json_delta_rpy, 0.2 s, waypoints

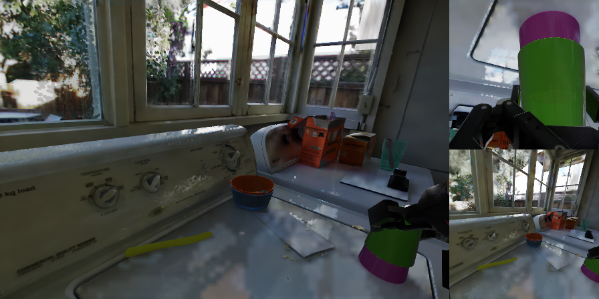R 434 227 85, 51 -48 -71, 71 70 4, 67. Camera 346 690 306, 77 -58 -26, -58 -81 7

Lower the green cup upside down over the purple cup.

{"arm": {"position": {"x": 5.5, "y": 4.5, "z": -14.6}, "rotation": {"roll": -0.2, "pitch": -0.2, "yaw": -0.7}, "grip": 0.31}}
